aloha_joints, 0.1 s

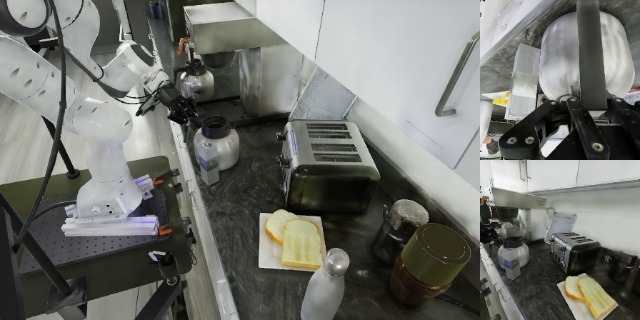R joints 47 -33 1 -172 -57 122 127, 304 108 139, 54 -48 -69, 66 75 0, 29. Camera 178 -796 737, 23 72 -65, 95 -31 0
[0.821, -0.584, 0.013, -2.996, -0.997, 2.135, 2.213, 0.33]

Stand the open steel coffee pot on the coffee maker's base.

[0.821, -0.587, 0.013, -2.994, -0.998, 2.134, 2.212, 0.33]
